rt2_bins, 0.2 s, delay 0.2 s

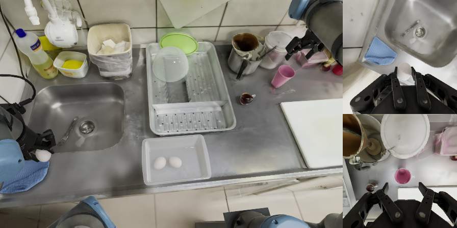R 619 -622 297, 0 0 -100, 0 -100 0, 87. L 304 353 241, 0 0 -100, 49 -87 0, 42. Camera 72 0 871, 48 -10 -87, -10 -99 6

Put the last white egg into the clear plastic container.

0 128 128 128 128 128 128 0 130 92 130 128 128 144 139
